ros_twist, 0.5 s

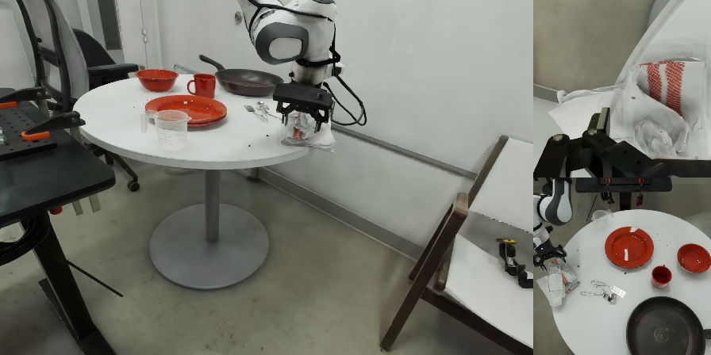R 695 -360 52, 29 12 -95, -37 93 0, 88. Camera 19 -754 353, 69 50 -53, 64 -76 11

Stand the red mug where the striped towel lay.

twist: {linear: {x: 0.000, y: 0.000, z: 0.000}, angular: {x: 0.00, y: 0.00, z: 0.00}}
gripper: {position: 0.088}
